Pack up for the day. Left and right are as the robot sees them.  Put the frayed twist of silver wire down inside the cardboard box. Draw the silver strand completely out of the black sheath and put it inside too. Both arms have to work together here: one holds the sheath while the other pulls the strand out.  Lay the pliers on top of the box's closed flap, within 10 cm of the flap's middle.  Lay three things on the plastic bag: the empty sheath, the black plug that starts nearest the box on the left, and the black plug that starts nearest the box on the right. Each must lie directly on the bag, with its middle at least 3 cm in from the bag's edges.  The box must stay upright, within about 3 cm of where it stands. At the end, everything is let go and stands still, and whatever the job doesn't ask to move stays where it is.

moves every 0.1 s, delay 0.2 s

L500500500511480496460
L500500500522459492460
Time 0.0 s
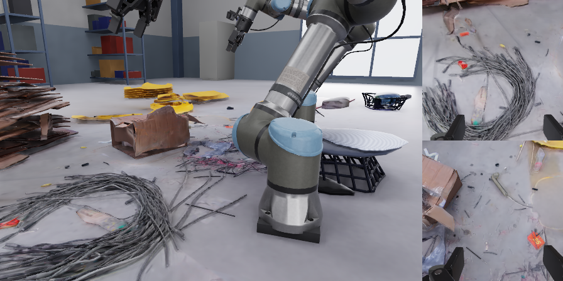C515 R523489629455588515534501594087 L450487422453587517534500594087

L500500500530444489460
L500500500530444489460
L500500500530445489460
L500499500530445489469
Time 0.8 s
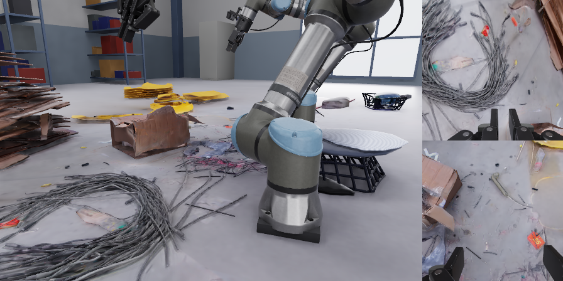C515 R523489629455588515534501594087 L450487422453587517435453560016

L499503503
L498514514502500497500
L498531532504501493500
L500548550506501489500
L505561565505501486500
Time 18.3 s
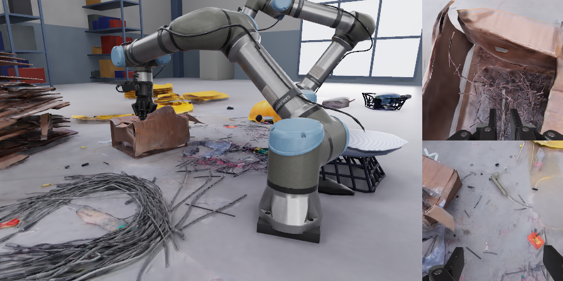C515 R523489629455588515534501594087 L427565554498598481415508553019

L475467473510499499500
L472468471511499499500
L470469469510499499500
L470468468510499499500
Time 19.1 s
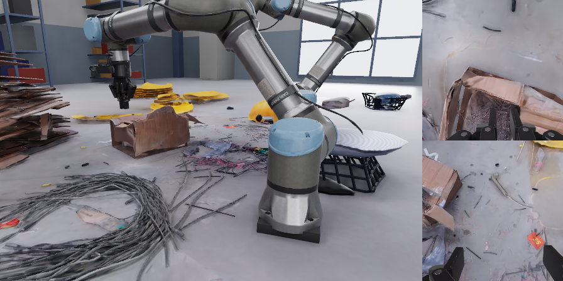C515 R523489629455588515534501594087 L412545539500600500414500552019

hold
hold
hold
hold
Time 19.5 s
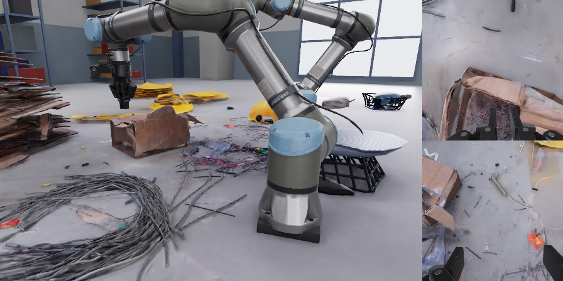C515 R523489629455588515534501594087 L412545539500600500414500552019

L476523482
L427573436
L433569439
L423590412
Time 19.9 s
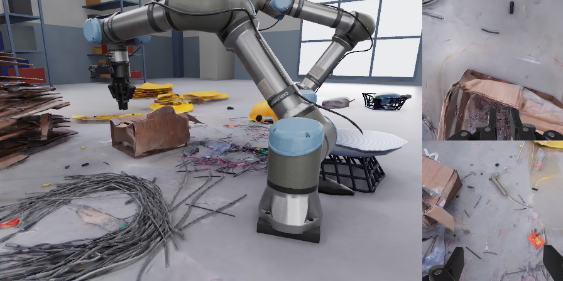C515 R523489629455588515534501594087 L407549535499600500414499552019

L444574424
L454562434
L489519481
L500503500
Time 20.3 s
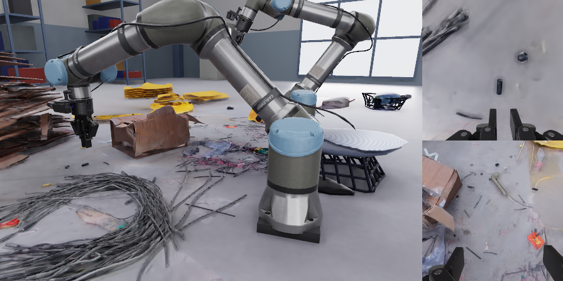C515 R523489629455588515534501594087 L381578506499600500414499552019

L501503500
hold
hold
hold
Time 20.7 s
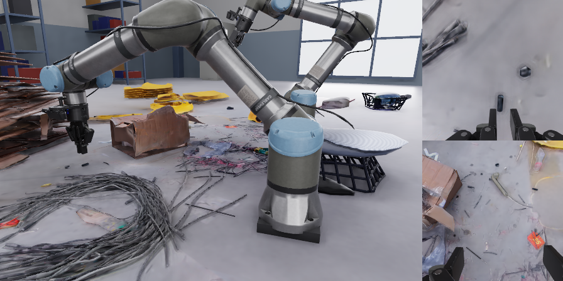C515 R523489629455588515534501594087 L380581504500600500414500552019

L500513500
L502537501500503500500
L503547501500504500500
L503532501
L500510500
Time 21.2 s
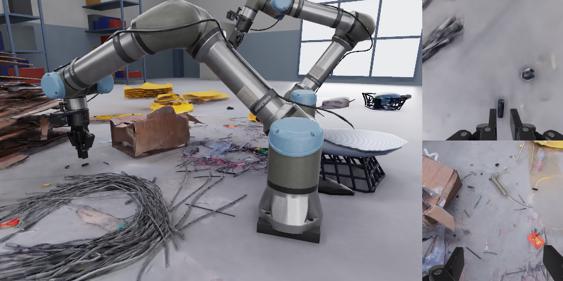C515 R523489629455588515534501594087 L380588504500600500415500553019

hold
hold
hold
hold
L500499500
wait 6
L500499500500500500481
L500499500500500500481
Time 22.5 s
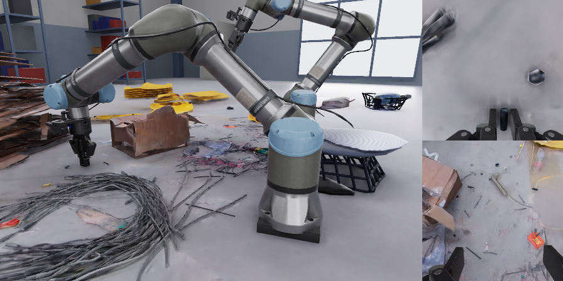C515 R523489629455588515534501594087 L380594504500600500416500555019

L500499500500500500481
L499499500500500500492
L499499500500500500492
L499499500500500500492
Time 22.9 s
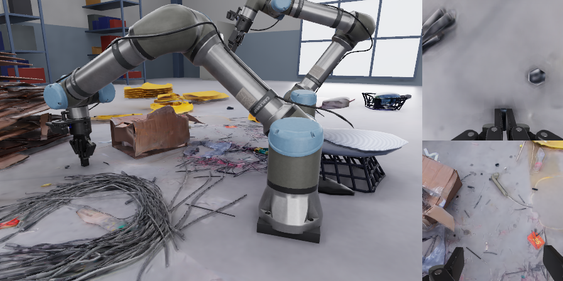C515 R523489629455588515534501594087 L381594504500600500416500555008

L500488500
L501475500
L516463504
L531461509
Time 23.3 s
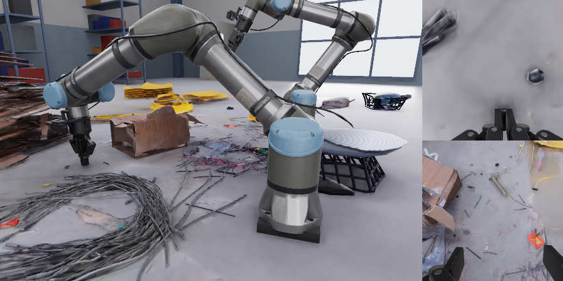C515 R523489629455588515534501594087 L381591504500600500416500555008

L543461512
L543462512
L544462511
L544462512
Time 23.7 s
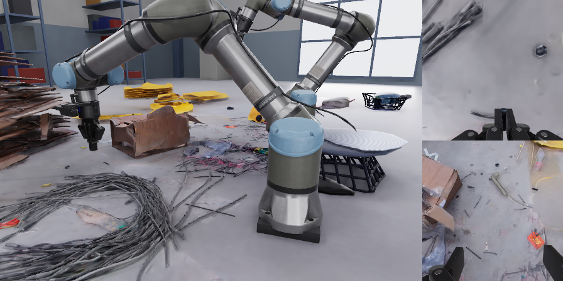C515 R523489629455588515534501594087 L391577507500600500416500555008

L544462511
L543463512
L543463511
L543463512
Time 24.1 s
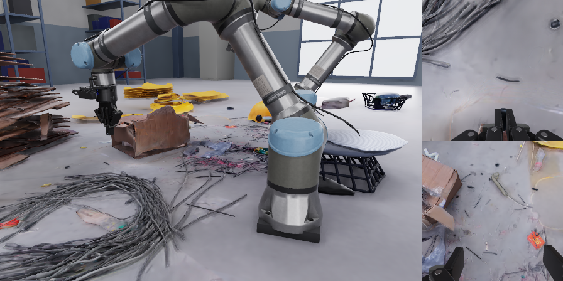C515 R523489629455588515534501594087 L407564511500600500416500555008

L544462511
L544462512
L544462512
L544463512
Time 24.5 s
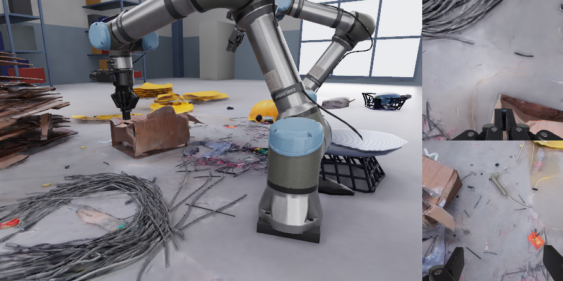C515 R523489629455588515534501594087 L422550515500600500416500555008

L544463511
L544463511
L528477507
L512490504
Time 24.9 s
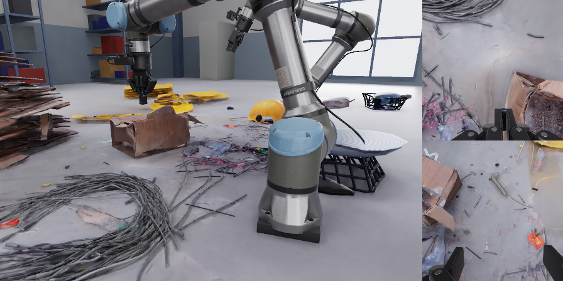C515 R523489629455588515534501594087 L438536519500600500416500555008

hold
hold
L503508506
L515530520
L534561538
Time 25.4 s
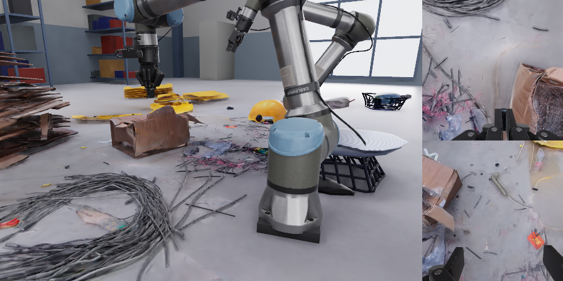C515 R523489629455588515534501594087 L443532521500600500416500555008

L555587550
L571600551
L582602543
L583594530
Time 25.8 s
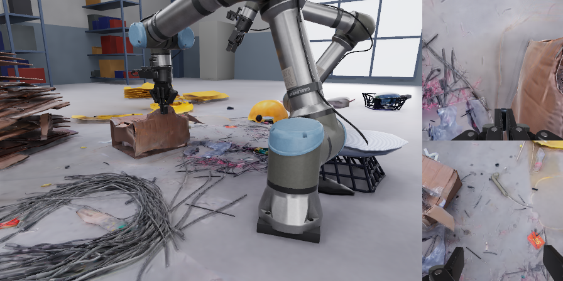C515 R523489629455588515534501594087 L456554535500600500416500555008

L572575518
L549549508
L523522503
L506507500
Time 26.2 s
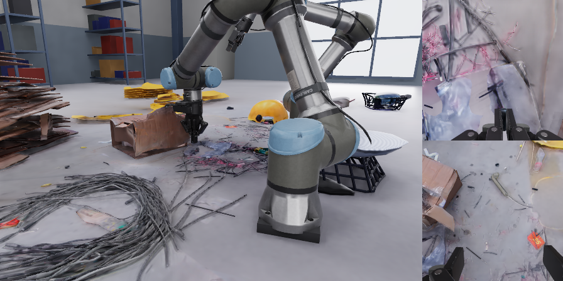C515 R523489629455588515534501594087 L484585545500600500416500555008

hold
hold
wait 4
L500500500500500500514
L500500500500500500512
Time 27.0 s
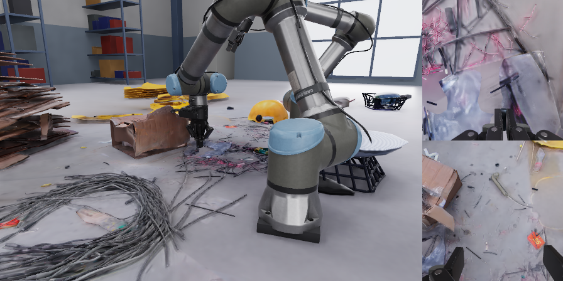C515 R523489629455588515534501594087 L487589546500600500416500555008

L500500500500500500512
hold
L500489500
L500477500
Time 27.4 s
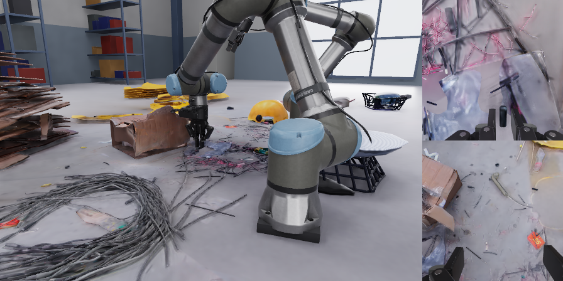C515 R523489629455588515534501594087 L487589546500600500416500555020

L500460501507501495500
L500451502515501491500
L500465501513501492500
L500484500505500497500
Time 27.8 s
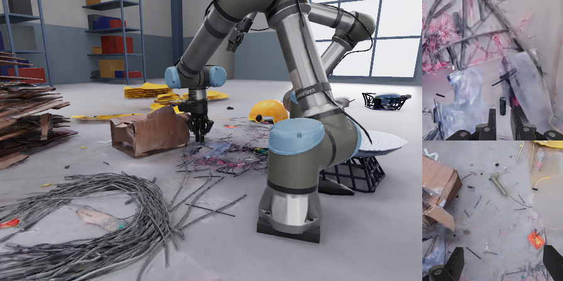C515 R523489629455588515534501594087 L488580546503600504417501555020

hold
hold
hold
hold
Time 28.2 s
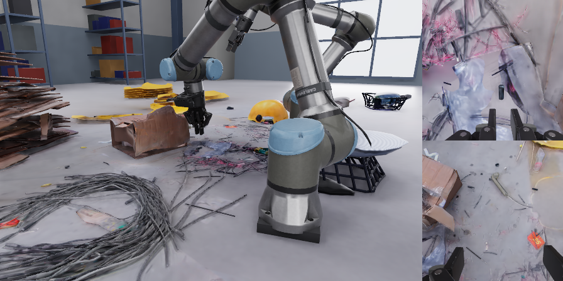C515 R523489629455588515534501594087 L488574546508599512417500555020

L504477498502501499500
L516427491506501496500
L529382481510501494500
L531389478509501495500
L518440486505501498500
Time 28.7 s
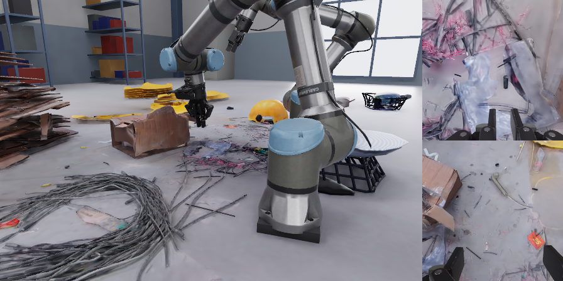C515 R523489629455588515534501594087 L491559544512598516417501556020

L505483495
hold
hold
hold
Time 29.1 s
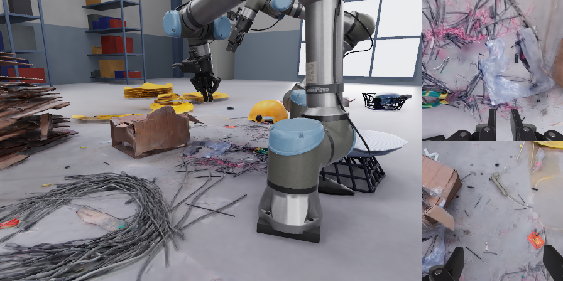C515 R523489629455588515534501594087 L498538539515597521418500557020

hold
R500500500490521504460
R500500500479541507460
R500500500471557510460
R500500500471556510460
R500501500471557510460
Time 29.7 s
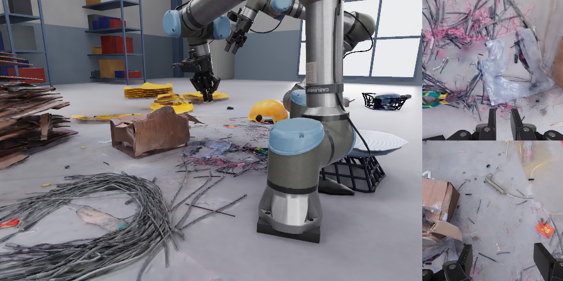C515 R523489629455588515561518577063 L497538539515597521418500557020

R500500500471556509468
R500500500471556509482
R500500500472556509500
R499500500472557510500
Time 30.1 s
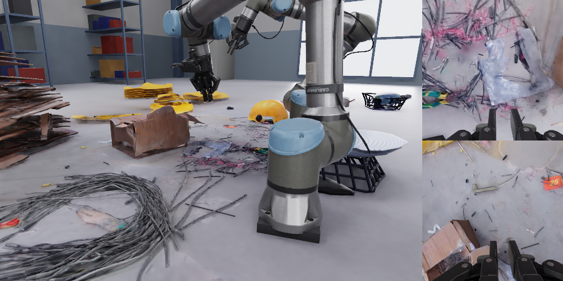C515 R523489629455588515590544507014 L497538539515597521418500557020

R500500500472557510500
R500500500482536507500
R500500500492515503500
hold
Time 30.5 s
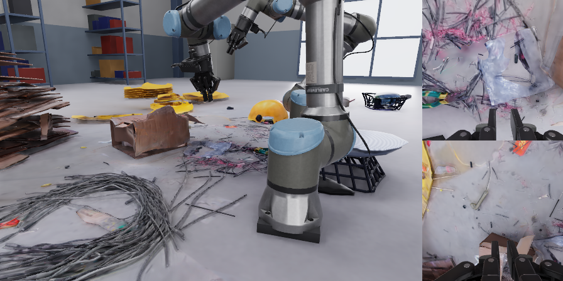C515 R523489629455588515562543435013 L497538539515597521418500557020

hold
R492512496499500498500
R472545487496501494500
R453593473492503487500
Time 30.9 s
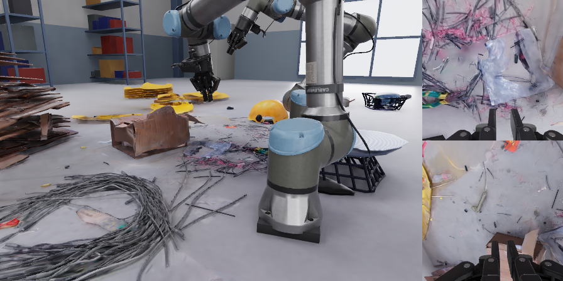C515 R522490629455588515558541429013 L497538539515597521418500557020

R449637459489505482500
R470599470493504487500
R485609466493505485500
R500621463494506483500
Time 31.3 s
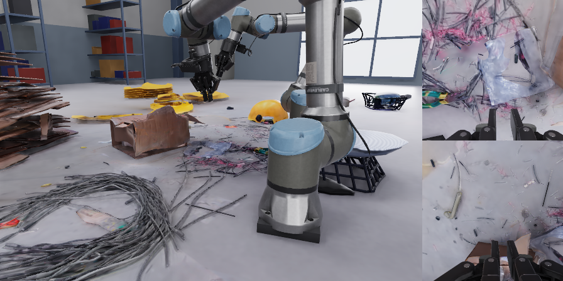C515 R508523619470595508560525424013 L497538539515597521418500557020

R503608468494505484500
R517590474496505486500
R523576479497505488500
R527578478498505487500
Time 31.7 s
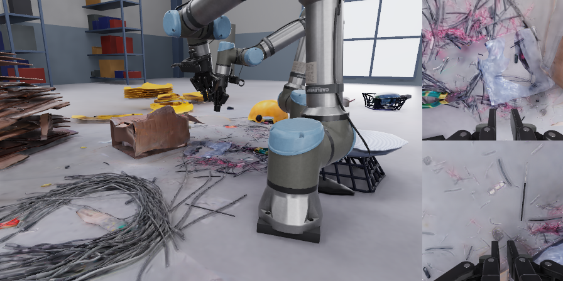C515 R507561608488599502558508419013 L497538539515597521418500557020

R514533491499503495500
R504508498
hold
hold
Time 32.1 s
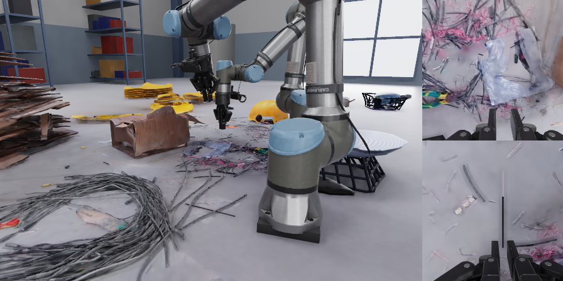C515 R514581602500600500555500416013 L497538539515597521418500557020

hold
R500512498
R500533496500499500500
R501541496
R502527498
